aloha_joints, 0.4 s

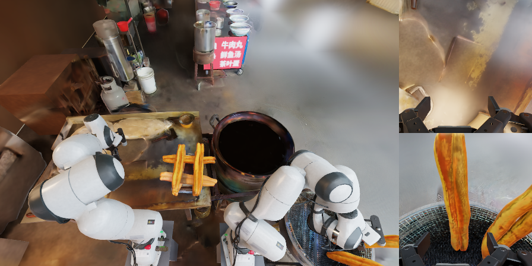R joints -37 38 -53 -137 -26 202 61, 26 -884 126, -17 -64 -75, -96 28 -2, 89. L joints 1 -6 31 -138 5 133 86, 406 504 232, 0 1 -100, -85 -53 0, 90. Camera -120 -38 1156, 62 2 -78, 4 -100 0
[0.012, -0.102, 0.536, -2.407, 0.092, 2.320, 1.499, 1.00, -0.643, 0.670, -0.923, -2.389, -0.455, 3.531, 1.067, 0.99]

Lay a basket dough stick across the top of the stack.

[0.012, -0.102, 0.536, -2.407, 0.092, 2.320, 1.499, 1.00, -0.631, 0.776, -0.924, -2.338, -0.389, 3.569, 1.084, 1.00]
